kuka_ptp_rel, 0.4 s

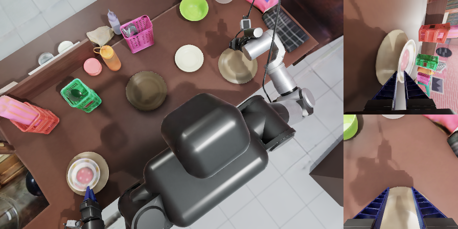R joints 9 -48 -22 -112 -39 76 -61, 322 -535 41, 46 -27 -84, -50 -86 0, 57. L joints 58 36 26 -102 143 42 105, 155 459 49, 85 -13 -51, 51 -8 86, 19. Camera 84 47 1062, 13 -9 -99, -58 -81 0

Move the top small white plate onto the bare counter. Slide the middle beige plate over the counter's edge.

R: PTP_REL {A1 0.40, A2 2.02, A3 2.25, A4 2.31, A5 2.05, A6 -3.71, A7 -1.09}
R: GRIP(56.0)
L: PTP_REL {A1 -0.84, A2 0.42, A3 -0.70, A4 -0.31, A5 -0.25, A6 -1.28, A7 -0.69}
L: GRIP(0.0)
